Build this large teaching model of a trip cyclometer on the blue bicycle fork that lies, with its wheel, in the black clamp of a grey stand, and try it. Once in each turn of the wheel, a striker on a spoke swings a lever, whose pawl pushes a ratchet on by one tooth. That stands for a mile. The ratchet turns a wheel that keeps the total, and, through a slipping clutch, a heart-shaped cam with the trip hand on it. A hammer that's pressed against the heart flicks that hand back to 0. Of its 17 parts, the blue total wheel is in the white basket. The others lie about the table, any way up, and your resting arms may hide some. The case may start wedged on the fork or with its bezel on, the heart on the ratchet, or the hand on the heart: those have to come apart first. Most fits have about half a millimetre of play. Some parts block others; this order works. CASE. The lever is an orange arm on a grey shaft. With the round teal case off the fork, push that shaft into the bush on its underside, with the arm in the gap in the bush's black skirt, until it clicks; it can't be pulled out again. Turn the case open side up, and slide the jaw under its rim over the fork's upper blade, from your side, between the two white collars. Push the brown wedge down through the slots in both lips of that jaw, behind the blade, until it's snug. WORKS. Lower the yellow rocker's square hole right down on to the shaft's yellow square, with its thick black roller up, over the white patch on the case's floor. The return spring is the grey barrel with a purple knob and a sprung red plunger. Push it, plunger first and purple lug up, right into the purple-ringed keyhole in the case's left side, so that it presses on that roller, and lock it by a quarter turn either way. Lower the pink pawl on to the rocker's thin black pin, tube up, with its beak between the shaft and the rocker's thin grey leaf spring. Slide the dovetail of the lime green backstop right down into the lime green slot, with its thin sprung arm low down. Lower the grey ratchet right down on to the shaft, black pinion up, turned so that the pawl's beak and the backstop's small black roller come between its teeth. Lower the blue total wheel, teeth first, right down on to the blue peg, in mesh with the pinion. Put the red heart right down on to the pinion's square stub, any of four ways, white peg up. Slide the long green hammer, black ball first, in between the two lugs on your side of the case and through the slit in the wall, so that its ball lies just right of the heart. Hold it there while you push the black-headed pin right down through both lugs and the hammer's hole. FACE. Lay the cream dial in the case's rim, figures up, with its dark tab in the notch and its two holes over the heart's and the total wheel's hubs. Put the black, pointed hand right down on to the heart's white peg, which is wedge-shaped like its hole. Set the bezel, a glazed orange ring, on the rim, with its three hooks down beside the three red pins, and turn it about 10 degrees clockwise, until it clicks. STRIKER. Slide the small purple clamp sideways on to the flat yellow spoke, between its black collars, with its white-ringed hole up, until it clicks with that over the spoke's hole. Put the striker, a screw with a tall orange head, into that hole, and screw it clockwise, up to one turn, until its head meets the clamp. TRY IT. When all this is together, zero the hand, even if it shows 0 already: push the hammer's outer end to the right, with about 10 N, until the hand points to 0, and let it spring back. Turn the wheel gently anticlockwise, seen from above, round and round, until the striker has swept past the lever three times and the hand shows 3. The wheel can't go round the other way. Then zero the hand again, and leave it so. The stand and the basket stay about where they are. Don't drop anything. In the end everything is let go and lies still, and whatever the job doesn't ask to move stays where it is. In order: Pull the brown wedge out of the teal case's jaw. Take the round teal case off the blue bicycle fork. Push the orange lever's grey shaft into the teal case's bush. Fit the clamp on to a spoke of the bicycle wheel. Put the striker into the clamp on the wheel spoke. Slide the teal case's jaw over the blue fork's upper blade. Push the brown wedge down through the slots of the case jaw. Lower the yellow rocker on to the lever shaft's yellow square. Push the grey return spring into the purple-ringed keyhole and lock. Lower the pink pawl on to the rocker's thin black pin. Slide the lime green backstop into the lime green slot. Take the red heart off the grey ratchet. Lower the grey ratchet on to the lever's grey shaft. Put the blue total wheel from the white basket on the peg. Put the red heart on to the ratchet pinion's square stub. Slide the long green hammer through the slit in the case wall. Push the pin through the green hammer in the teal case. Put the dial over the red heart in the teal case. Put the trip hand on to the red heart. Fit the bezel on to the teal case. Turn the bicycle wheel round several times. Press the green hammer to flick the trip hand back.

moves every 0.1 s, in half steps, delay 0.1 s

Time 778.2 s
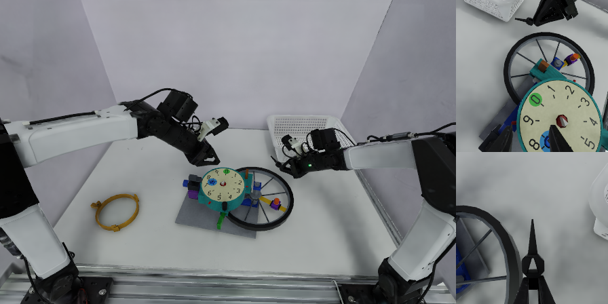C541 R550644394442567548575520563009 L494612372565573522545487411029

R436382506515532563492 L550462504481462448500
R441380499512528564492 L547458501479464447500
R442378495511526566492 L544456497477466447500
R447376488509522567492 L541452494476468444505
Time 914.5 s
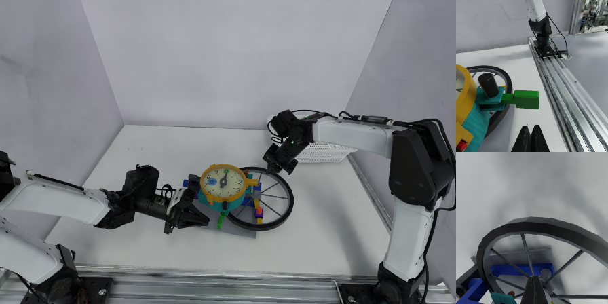C541 R536641386468593519578537450000 L490630330595526482479508403000

hold
R514488497504490500514 L474484505502498501523
R526476493511478500508 L448470508502498501523
R531470492513474500507 L438464506502500501520
R536464494516468502500 L432464500499504502525
R539466493518464503506 L430476493493506506524
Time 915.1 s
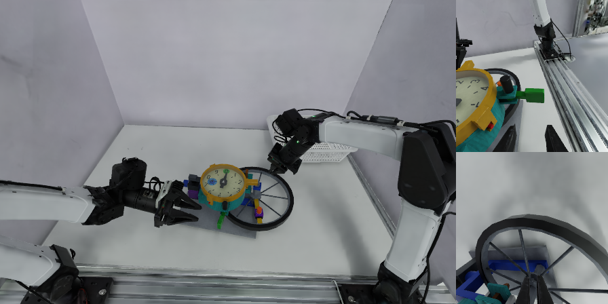C541 R539637384467592521581539457007 L483623333596524486483513402027

R534478489515464501506 L436486493491506507515
R533478487517462500510 L434474494493508506524
R530474488521460501506 L432466494493510506524
R528478487519462501500 L439462496494510504516
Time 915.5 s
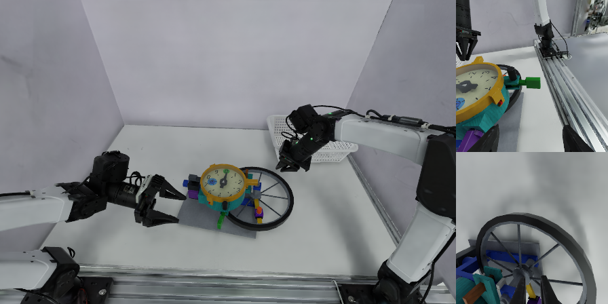C541 R545633382463590523586542472016 L472619334596526487484512402061

R532472489523458502507 L459472489495510502500
R532470489527456502507 L482492478490512503500
R537472480530452501510 L497500480490510503500
R536470477532450499506 L502494488494506500500
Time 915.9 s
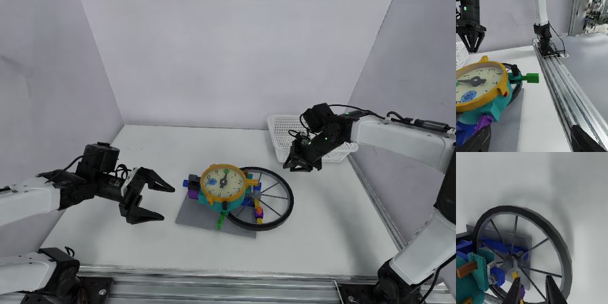C541 R551629379459588525589544491025 L466616334595527486482511402069

R533468480534448500510 L504490495496506499500
R531470480537448499507 L503488497
R530476477537448497510 L505488498
R529478475537448497507 L504492500
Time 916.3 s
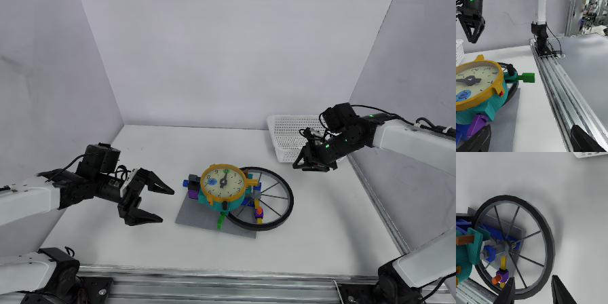C541 R558624374454584530589543516037 L466616333595527484480509402069

R524478477540450496510
R523478479540450496506
R520484475540450496510
R519484477541452494506
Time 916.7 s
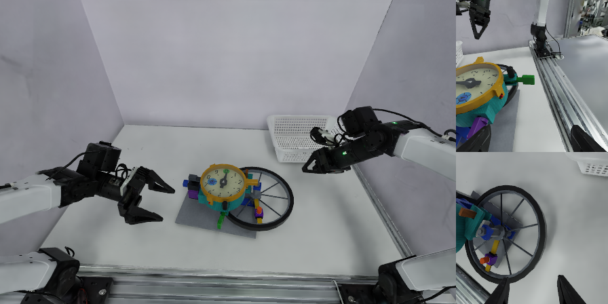C541 R564620369450580534584536540048 L466615333595526483480509402069

R518486475541452494510
R515486476541454492506
R507490488531464497500
R504492489529466496506
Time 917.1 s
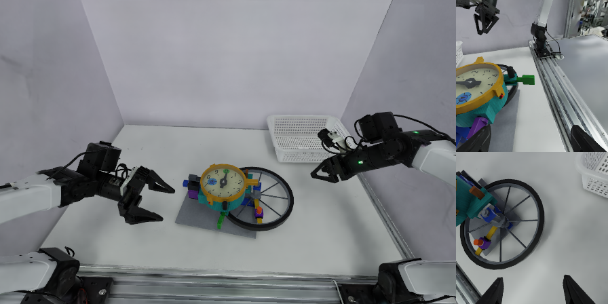C541 R569618363447575539576523560058 L466615333595526483480509402069

R503494493527470497506
R506498489527472497500
R502494494522476498500
R500494496520478497506
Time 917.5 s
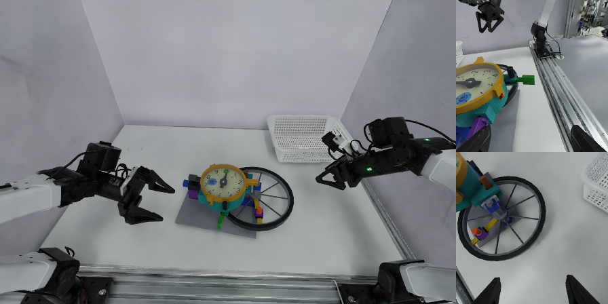C541 R571618360444572541569513571064 L466615333595526483480509402069

R499496497520478499506
R502500494520478497500
R503498493522478498500
R499494497518482498500
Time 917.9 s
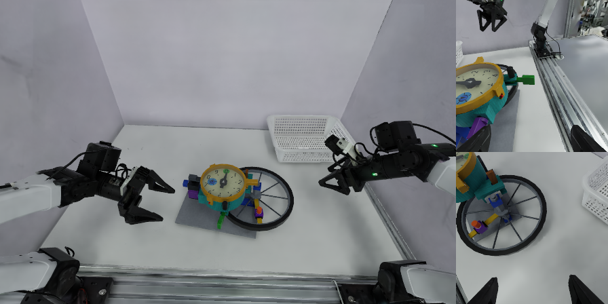C541 R572618358443570543564505577069 L466615333595526483480509402069

R495496502512486502500
R493498506506490502500
R493502508503492503500
R495502509500494504500
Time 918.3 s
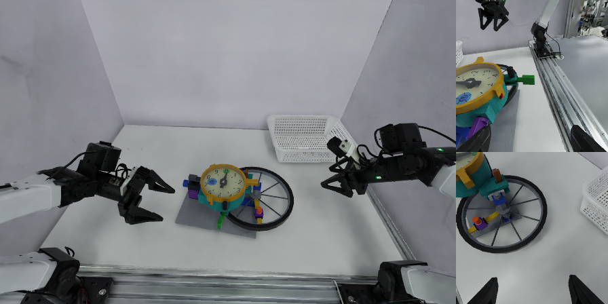C541 R573617357442568545560499580069 L466615333595526483480509402069

R495502509500494504500
R495502507
R495504507
R497502503
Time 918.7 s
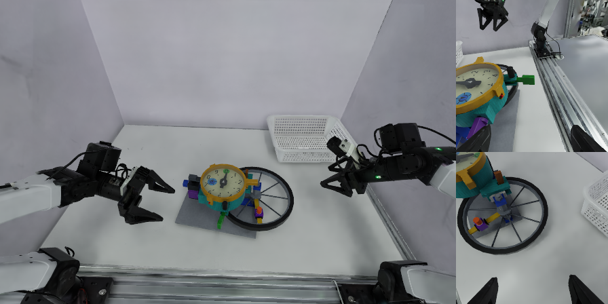C541 R572617358440567544559499581069 L466615333595526483480509402069

hold
hold
hold
hold
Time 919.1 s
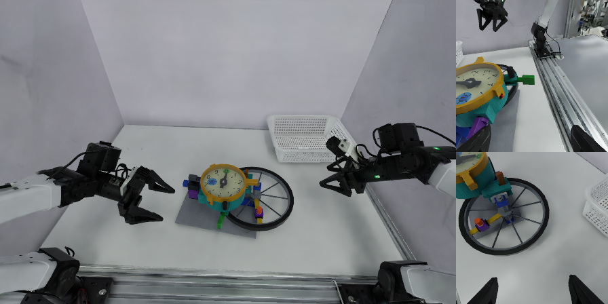C541 R572617358439567543558500582069 L466615333595526483480509402069

hold
hold
hold
hold
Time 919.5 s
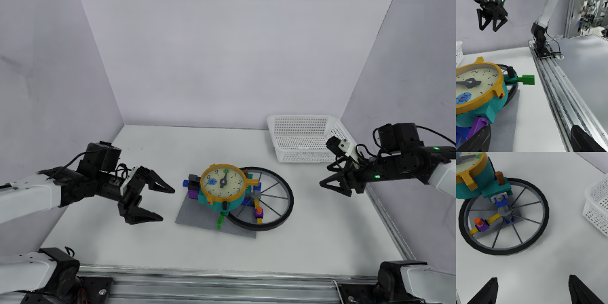C541 R572617358440567543558500582069 L466615333595526483480509402069

hold
hold
hold
hold
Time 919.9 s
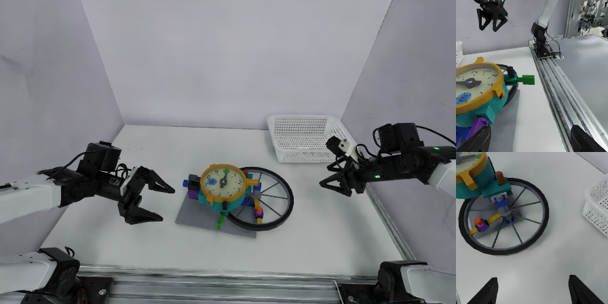C541 R572617358440567543558500581069 L466615333595526483480509402069

hold
hold
hold
hold
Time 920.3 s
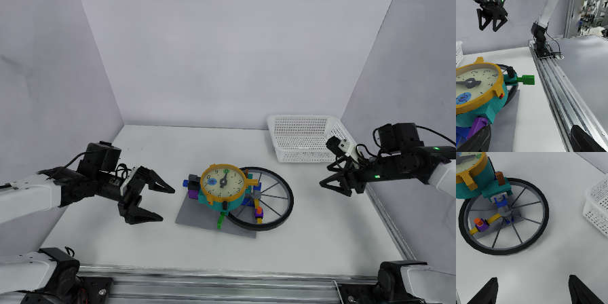C541 R572617358440567543558500581069 L466615333595526483480509402069

done
